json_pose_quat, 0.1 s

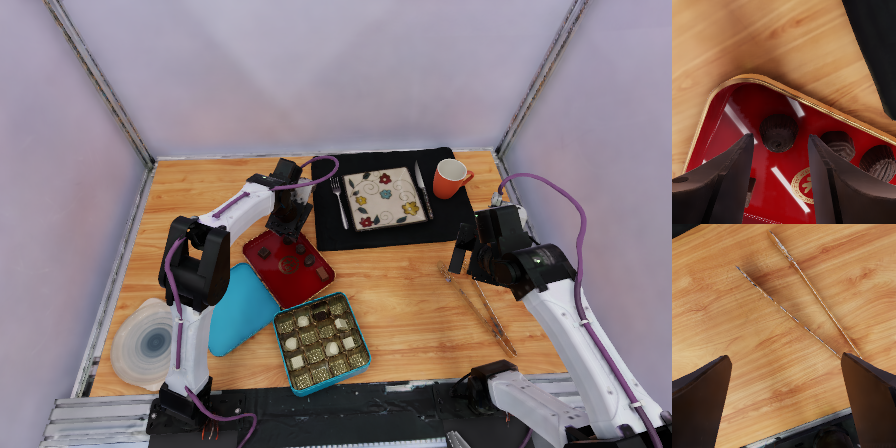R 229 -304 184, 55 -23 -80, -35 -94 3, 84. L 429 118 31, 29 -16 -95, -47 -88 0, 41. Camera -99 23 874, 55 -3 -83, -5 -100 1
{"right": {"position": [0.229, -0.304, 0.184], "rotation": [0.071, 0.934, -0.165, 0.307], "gripper": 0.084}, "left": {"position": [0.429, 0.118, 0.031], "rotation": [0.041, 0.957, -0.240, 0.160], "gripper": 0.041}}

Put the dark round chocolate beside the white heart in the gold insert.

{"left": {"position": [0.428, 0.120, 0.021], "rotation": [0.038, 0.957, -0.237, 0.161]}}
